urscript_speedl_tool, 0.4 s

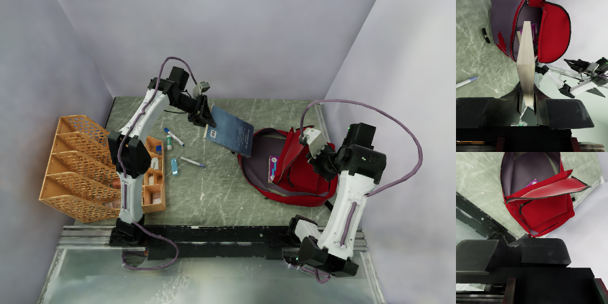R 310 671 348, -24 83 50, 68 -22 69, 0. L -40 706 551, 85 52 -6, 50 -84 -19, 20. Camera 960, 3 85 52, 100 -3 0

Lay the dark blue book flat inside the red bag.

speedl(in_tool([0.000, 0.000, 0.000, 0.00, 0.00, 0.00]), a=5) # right
rq_move(255) # right
speedl(in_tool([-0.009, -0.024, 0.103, 0.08, -0.05, -0.03]), a=5) # left
rq_move(255) # left
